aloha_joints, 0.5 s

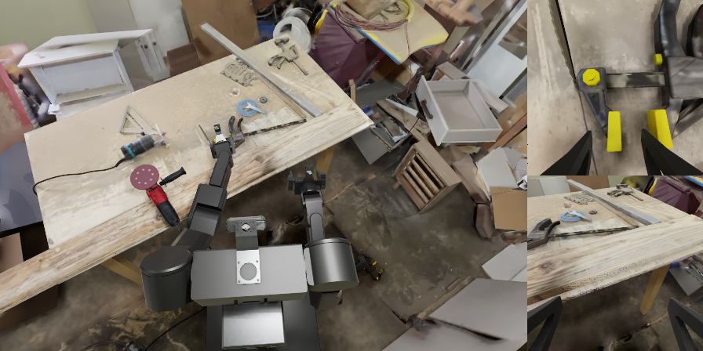R joints 1 5 -1 -114 -6 0 42, 445 -218 127, 94 3 -33, 3 -100 -1, 99. L joints 43 6 -16 49 6 28 -57, 651 118 35, 58 11 -81, 20 -98 2, 44. Camera -172 -40 1214, 49 -1 -87, -7 -100 -2
[0.753, 0.106, -0.272, 0.862, 0.108, 0.487, -0.989, 0.44, 0.024, 0.081, -0.012, -1.991, -0.101, 0.002, 0.733, 0.99]

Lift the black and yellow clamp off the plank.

[0.792, 0.108, -0.262, 0.740, 0.138, 0.472, -0.917, 0.44, 0.024, 0.081, -0.012, -1.991, -0.101, 0.002, 0.733, 0.99]
